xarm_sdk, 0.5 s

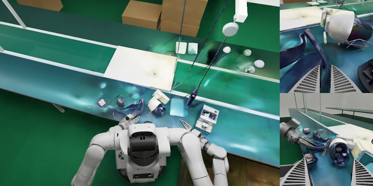R 160 -272 201, 70 62 -37, 66 -75 0, 104. L 318 14 53, 59 -55 -59, -68 -73 0, 22. Camera -195 17 1368, 49 -2 -87, -6 -100 -1
right.set_servo_cartesian([160.0, -271.8, 200.5, 179.4, -68.3, 42.2])
right.set_gripper_position(739)
left.set_servo_cartesian([317.8, 14.2, 52.9, -179.5, -53.9, -43.6])
left.set_gripper_position(158)

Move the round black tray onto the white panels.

right.set_servo_cartesian([159.9, -271.8, 200.6, 179.3, -68.3, 42.3])
right.set_gripper_position(745)
left.set_servo_cartesian([316.1, 13.0, 55.4, -179.7, -53.9, -43.6])
left.set_gripper_position(0)
